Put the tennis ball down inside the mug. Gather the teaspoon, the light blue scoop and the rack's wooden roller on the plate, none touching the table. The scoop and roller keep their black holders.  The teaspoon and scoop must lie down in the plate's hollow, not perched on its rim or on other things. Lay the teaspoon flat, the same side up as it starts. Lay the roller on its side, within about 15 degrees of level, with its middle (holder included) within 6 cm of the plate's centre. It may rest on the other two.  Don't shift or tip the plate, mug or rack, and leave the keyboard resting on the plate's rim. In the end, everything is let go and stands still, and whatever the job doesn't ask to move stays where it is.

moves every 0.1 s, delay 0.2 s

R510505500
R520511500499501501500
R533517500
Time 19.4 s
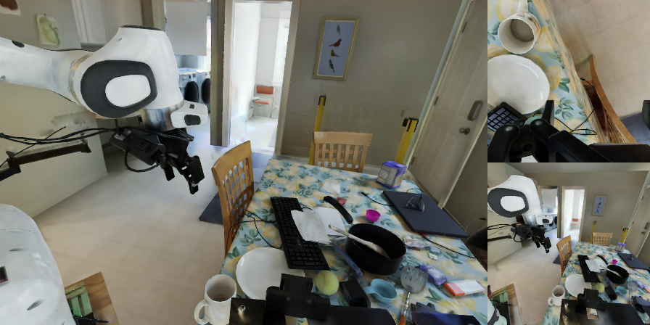C525 R467580379511598517421498561084e384509275

R544522500498502501500
R549524499
R551524500497501501500
R553522501497501501500
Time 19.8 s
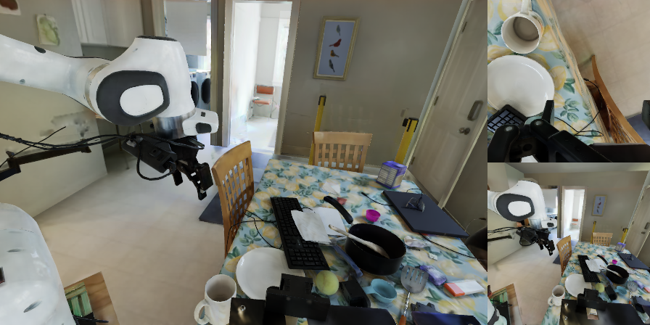C525 R475586378509598516423497563084e388504280

R554521502497501500500
R542515502
R542516502497500500500
R544517502497500500500
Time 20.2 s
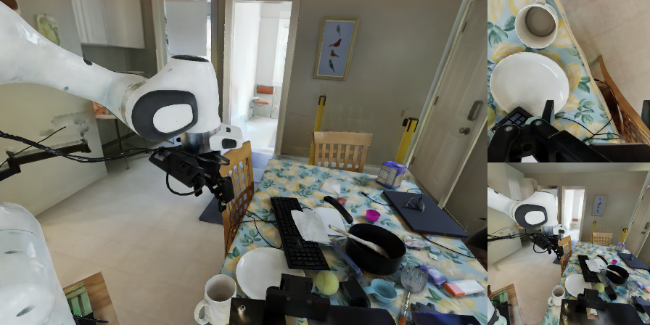C525 R485592378508599514424497565084e396499289

R550519501498501500500
R542515501
R543517501498500500500
R545518501497500500500
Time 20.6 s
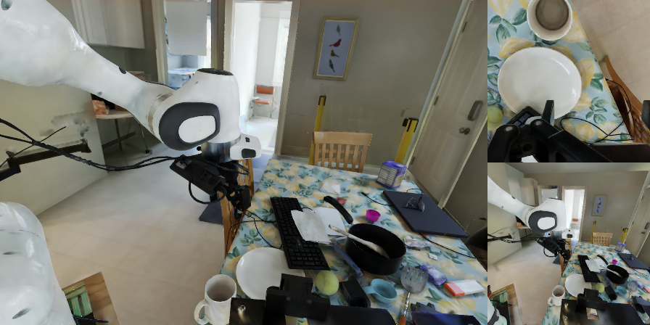C525 R495597378507599512425497567084e404495297

R550519501
R542515500497500499500
R544517500497500499500
R545519501497501500500
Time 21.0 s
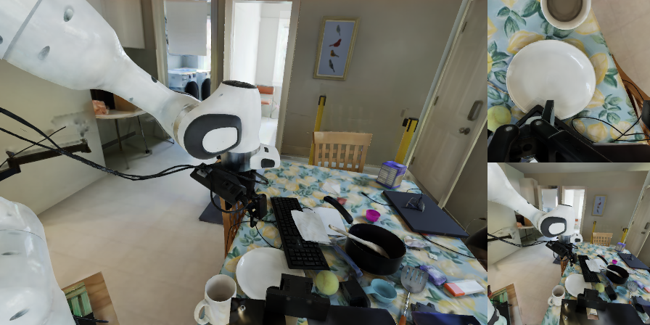C525 R505602378506599511427497568084e413492304

R550521501
R542517500
R543518501498500500500
R545519502498501500500
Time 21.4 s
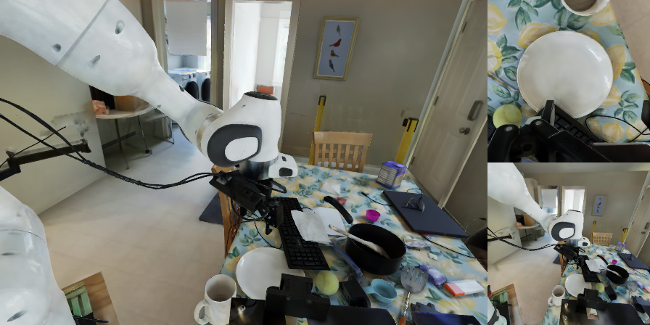C525 R517609378505600508428498569084e424492313

R549520503
R541516503
R542519503499501500495
R544520503499501501495
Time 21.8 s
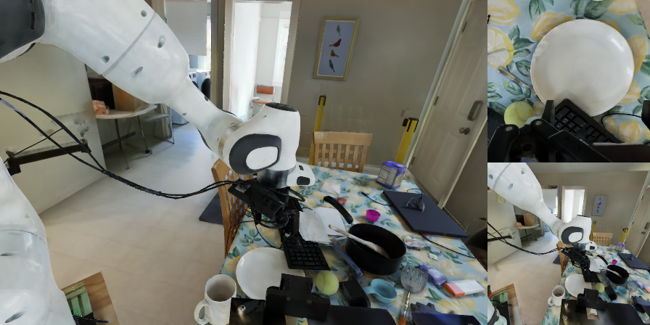C525 R528614378504600506429499571084e433494320

R548521503
R540517503
R542519503499501501500
R544520503
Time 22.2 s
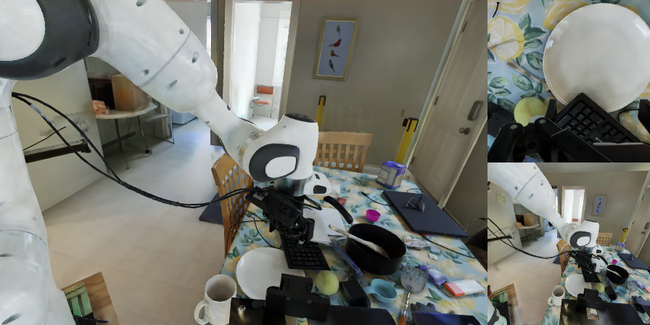C525 R536618378504600504430499572079e441497325

R548521503499502501500
R539517502
R540519502
R541520502499501502500
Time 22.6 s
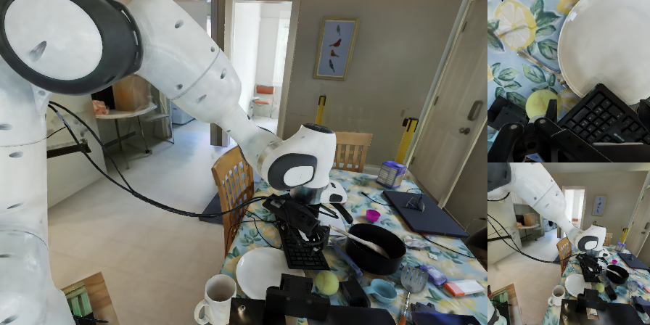C525 R547624378503600503432500573079e450501331

R543520502499501503500
R536517501499500503500
R533515501499500503500
R529513502
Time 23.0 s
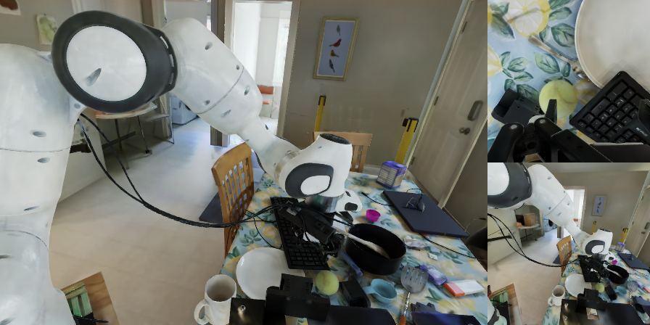C525 R559630378503600502434500575079e459508336

R526511502499500502500
R523509502
R519508502
R516506501499500502500
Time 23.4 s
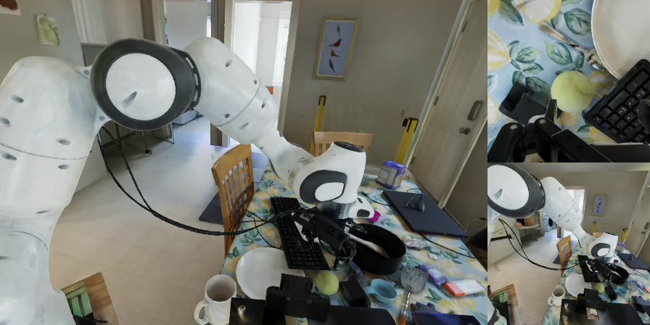C525 R566634378502600501434501575079e466513339

R514505501
R512504500
R512504500
R511504500
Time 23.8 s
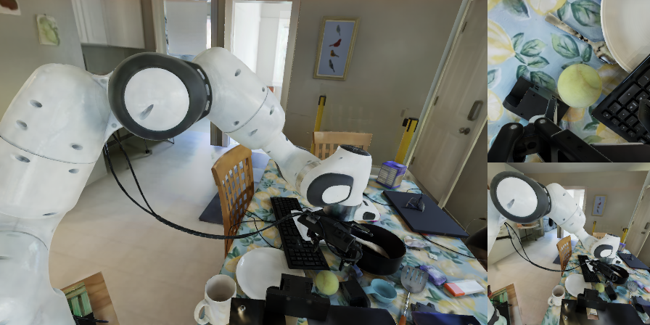C525 R569636378502600500434501575079e468516340

R509503500
R506502500
R504500500
R502499500
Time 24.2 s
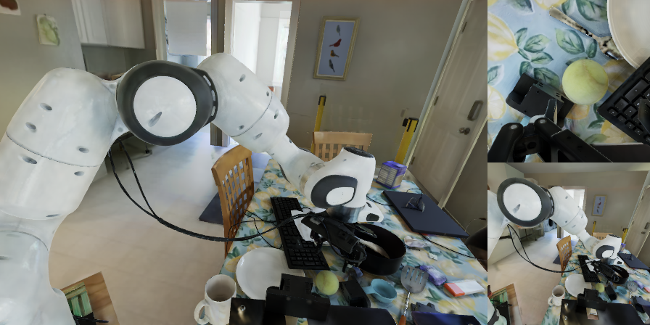C525 R572637378502600499435502576079e470518341

hold
hold
hold
hold
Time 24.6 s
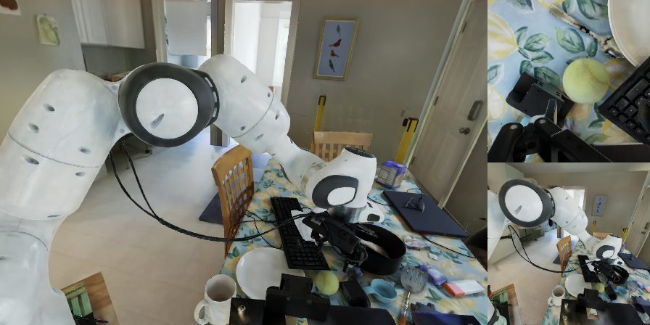C525 R572637378502600500435501576079e471519341

hold
hold
hold
hold
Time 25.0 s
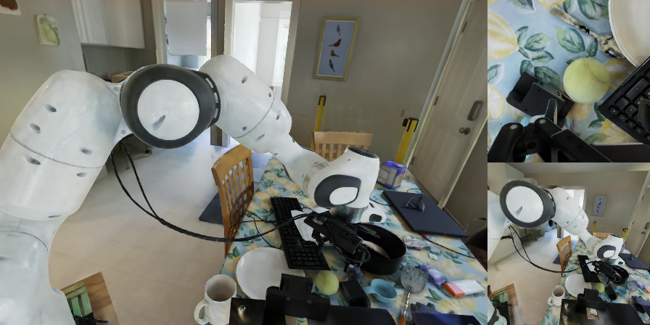C525 R573637378501600500434501575079e471519341

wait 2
R500509500
R500518500
R501528500
R503532500
R505531501
R507526502
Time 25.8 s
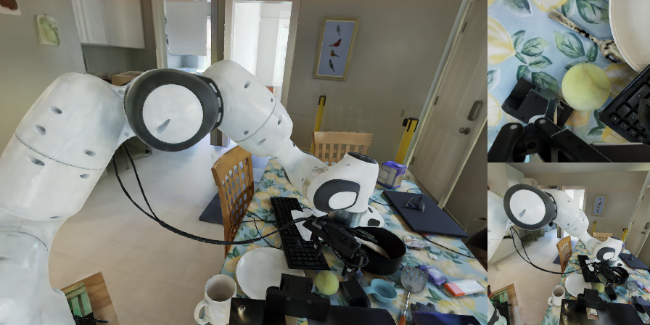C525 R571643378498600499434500575079e473522342

R507518503
R507514504
R507511504
R506511504
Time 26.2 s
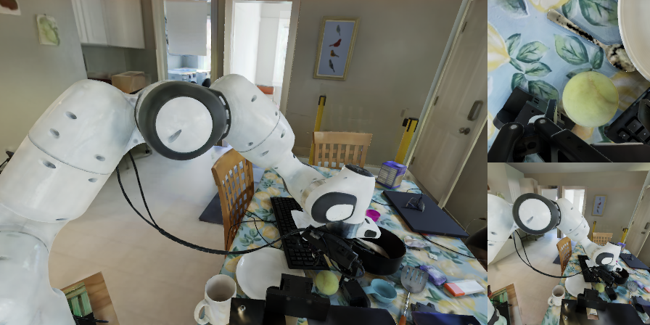C525 R571649377498600498434500575079e475525344

R506511504
R506512504
R506512505
R506509505
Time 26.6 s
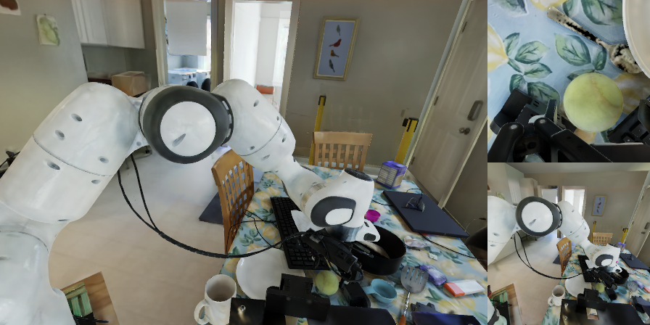C525 R572652377498600498434500575079e476526344

R505506505
R505503505
R505502505
R504501505
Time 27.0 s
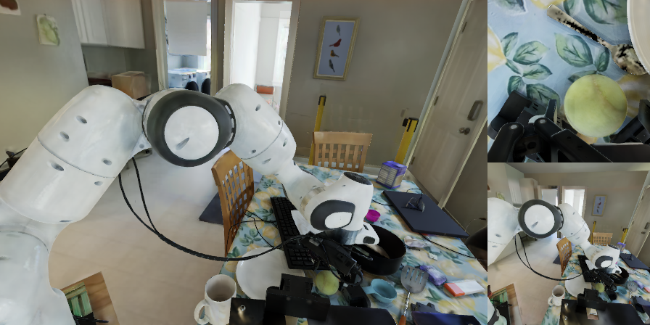C525 R572654377498600498434501575079e477527345

R504502504
R503502503
R501502501
hold
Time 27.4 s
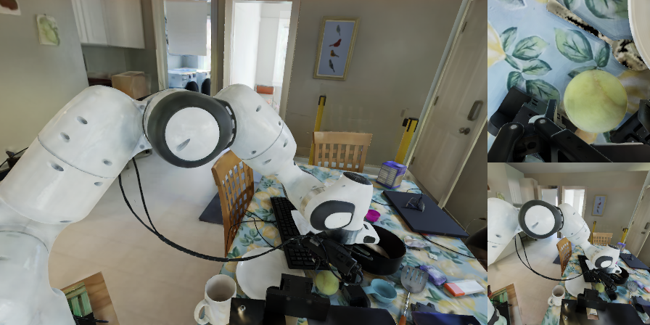C525 R573654378500600499434500575079e477528344

hold
R498500499
R498499499
R498499499
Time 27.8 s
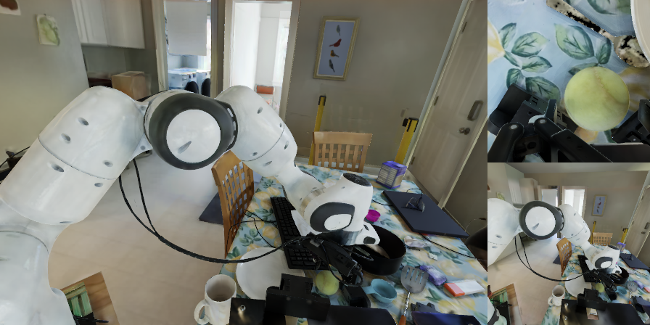C525 R574655378501600500434500575079e477528344

R498499499
R498499499
R498499499
R498498500
R499498500
R499498500
R499498500500500501460
R499498500500500501460
R499498500500500501460
R499498500500500501460
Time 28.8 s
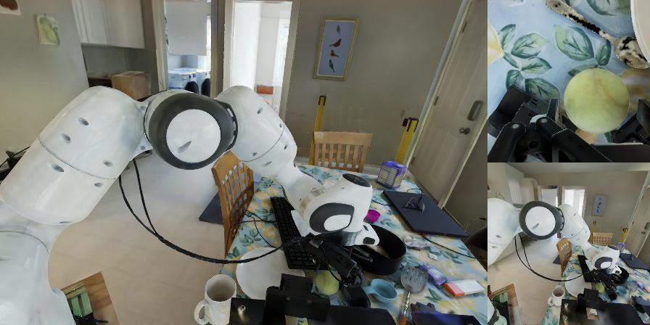C525 R574655378501600500434500575066e477528344

R499499499500501501460
R499499499500501501460
R499499499500501501460
hold
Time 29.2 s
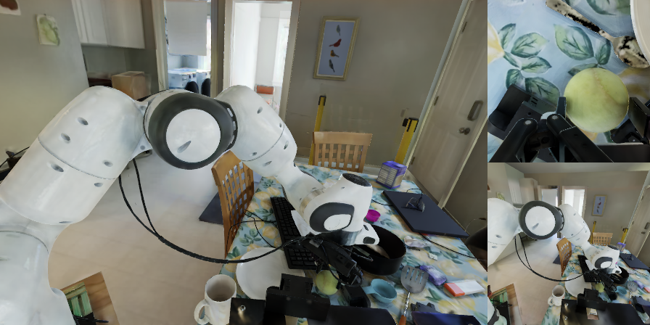C525 R574655378501600500434500575062e477528344

hold
hold
hold
R499489501
R500478501
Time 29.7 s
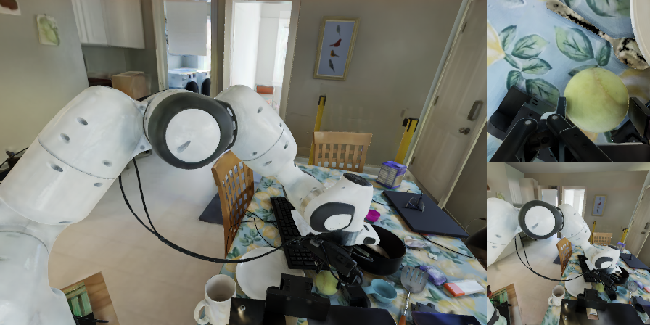C525 R573654378500600500434500575062e477527344

R500463501
R500451500
R500454499
R501461497
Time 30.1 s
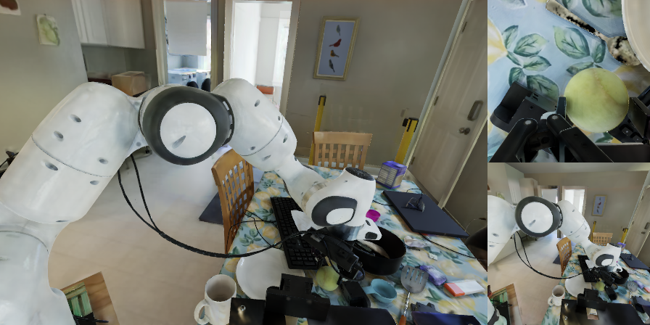C525 R573647379499600501434499575062e475524342

R501478496
R501492495497500499490
R501501495497500499490
R501505495497500499490
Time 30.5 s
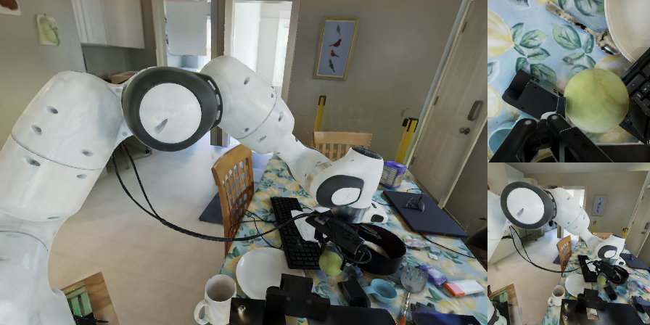C525 R573636380499600503434497575062e472520340

R502505495497500499490
R503504495497500499490
R503503496497500499490
R503502498
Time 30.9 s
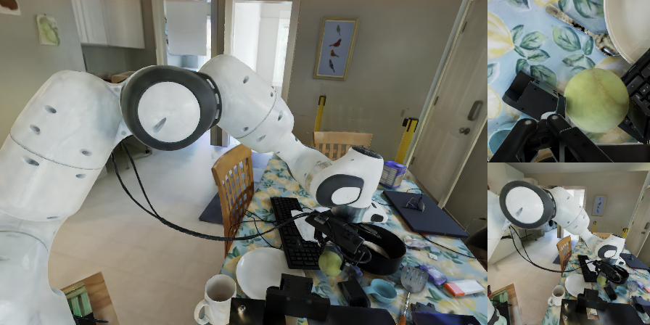C525 R572636379499600502434498575062e472519340

R502502500
R502502501
R502502501
R502501501
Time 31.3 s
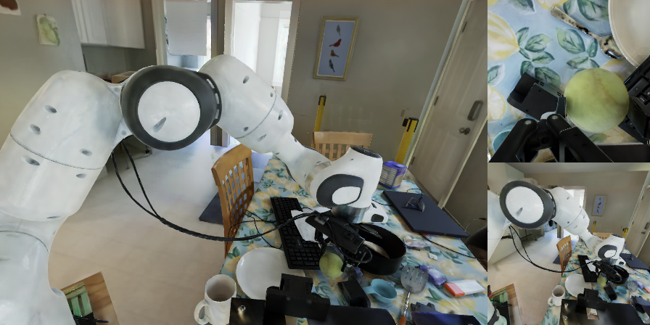C525 R573636378499600500434500575062e472520341

R503501501
R503500501
R503500501
R503499501
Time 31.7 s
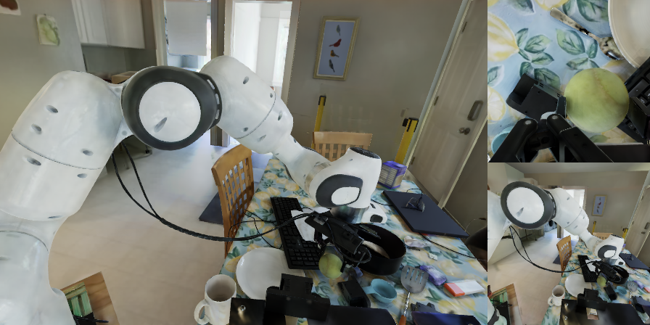C525 R573637378499600500434500575062e472520341

R503500501
R502500501
hold
hold
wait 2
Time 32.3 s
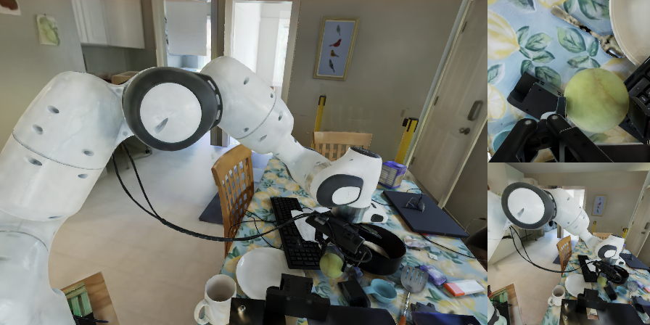C525 R573637378500600500434500575062e472520341

R489498497
R478496495500498500490
R464493491500496500490
R451489488500495499490
R444486486501494499490
R439483485501493499490
R437483483502493499490
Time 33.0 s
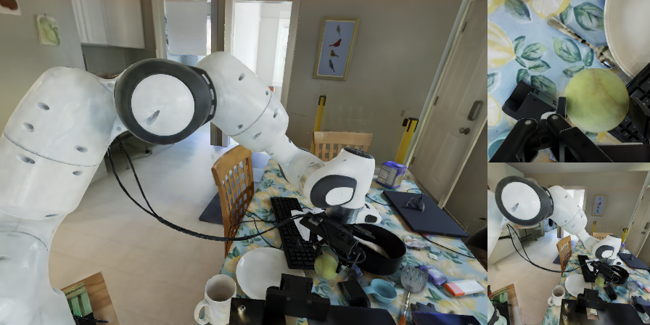C525 R566637377499600498432501574062e467515340

R436483482502492499490
R448487485502493499490
R448487485502493499490
R448487486502493499490
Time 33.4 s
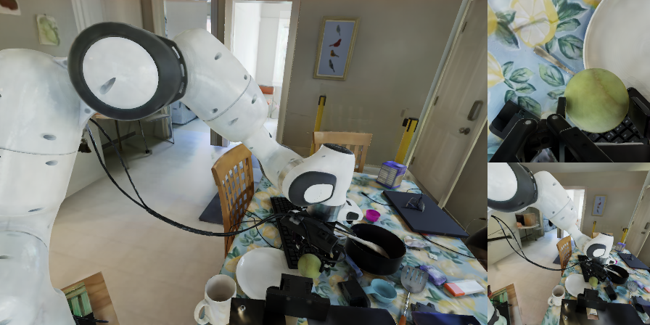C525 R552634373499600498429501571062e459507335

R444487485501492499490
R453488488502494499490
R451488488502493499490
R449487487502493499490
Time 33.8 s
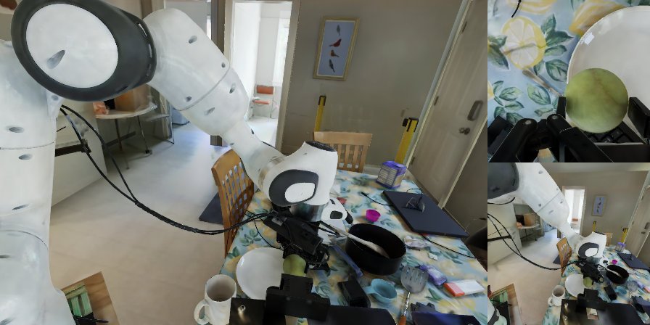C525 R541632370499600498426501567062e451501331

R445487485502492499490
R454488488502493499490
R452487488502493498490
R450487488502493498490
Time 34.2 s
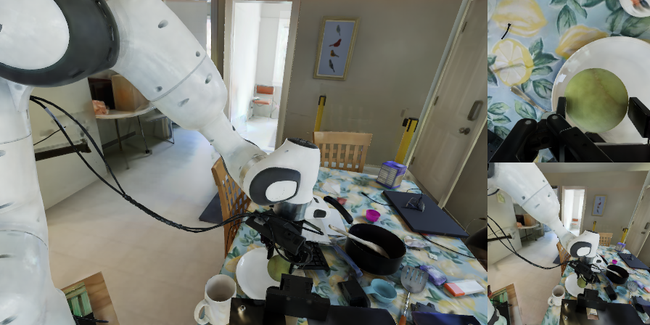C525 R531630367498600498424500565062e444498326

R445487487502492498490
R455489490502494498490
R453490490503495498490
R453492489503496498490
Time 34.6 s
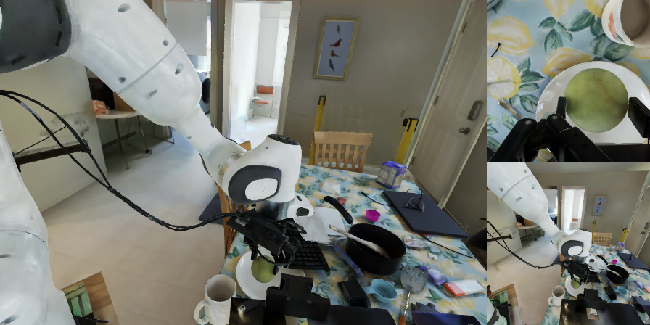C525 R518627364498600497420500560062e434494319

R452493489502496498490
R455494490502496498490
R460494492502497497490
R466495493502498497490
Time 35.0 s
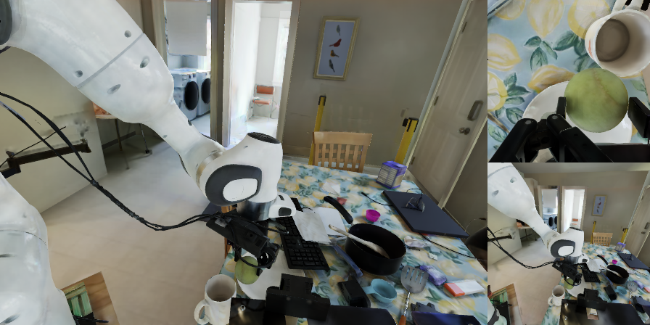C525 R509626361498600498419499558062e427493314

R471497494502499497490
R475498495502499497490
R479498496
R481498496
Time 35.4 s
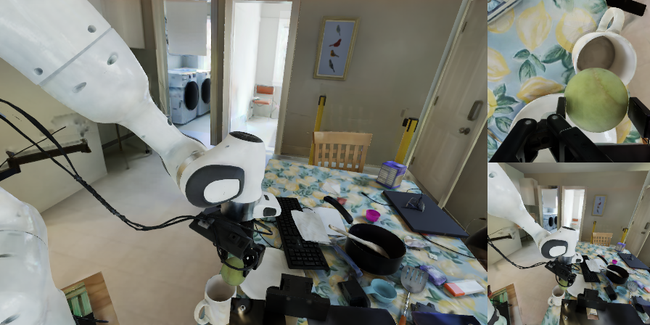C525 R500626359498600499418499557062e420492309

R482498497
R483498497
R484498497
R487498498
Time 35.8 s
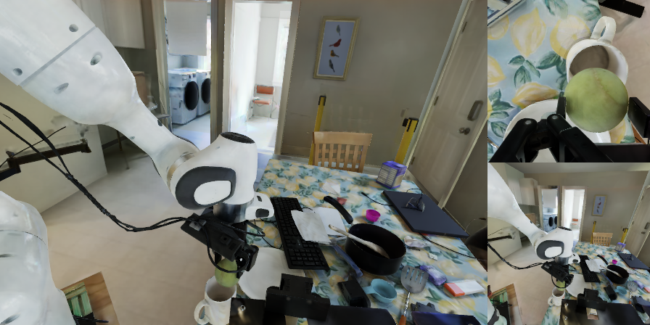C525 R497626358498600499417499556062e417492307

R489498498
R491498499
R493499499
R493499500
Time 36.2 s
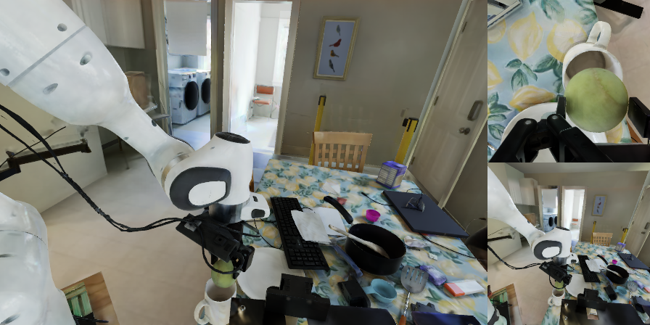C525 R495626358498600499417499556062e415492305

R494499500
R494499499
R496498499
R498498499
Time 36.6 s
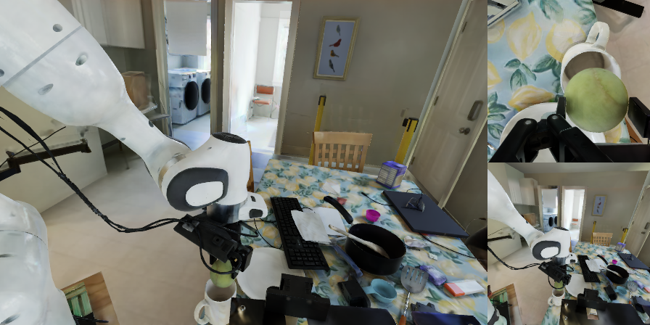C525 R495626358499600499417500556062e414492305

hold
hold
R502501499
R502501499
